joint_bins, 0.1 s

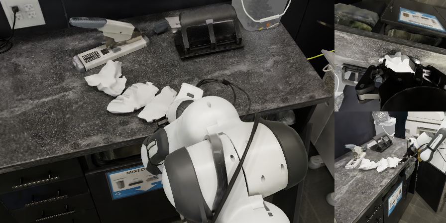R joints -1 21 -15 -134 6 192 -14, 628 -199 59, 56 -24 -80, 16 97 -18, 75. Camera -7 204 1036, 53 -31 -79, -51 -86 0

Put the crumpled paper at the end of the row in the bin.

125 131 130 131 127 129 128 196
